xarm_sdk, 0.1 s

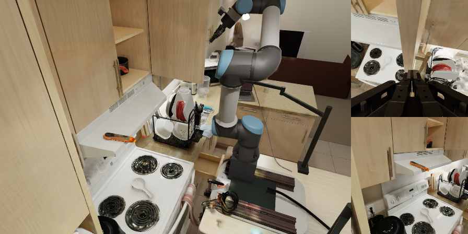R 321 -276 1046, 60 9 -79, 19 -98 3, 2. Camera 6 1056 1392, 32 -77 -55, -93 -38 0
arm.set_servo_cartesian([320.6, -276.3, 1045.6, 177.7, -37.5, 12.2])
arm.set_gripper_position(20)

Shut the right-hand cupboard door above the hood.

arm.set_servo_cartesian([355.5, -306.4, 1049.3, 179.9, -53.0, 21.9])
arm.set_gripper_position(2)
